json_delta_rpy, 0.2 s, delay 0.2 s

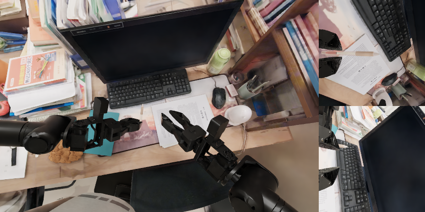R 370 -136 215, 57 68 -46, 50 -73 -46, 36. L 330 -23 121, 41 -61 -68, -38 -79 48, 12. Camera 250 -125 780, 25 4 -97, 18 -98 1

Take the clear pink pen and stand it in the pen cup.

{"right": {"position": {"x": 6.4, "y": 11.6, "z": -4.8}, "rotation": {"roll": -0.3, "pitch": 0.0, "yaw": 0.3}, "grip": 0.39}, "left": {"position": {"x": 7.8, "y": -3.9, "z": 3.9}, "rotation": {"roll": -2.4, "pitch": -3.5, "yaw": -1.8}, "grip": 0.00}}
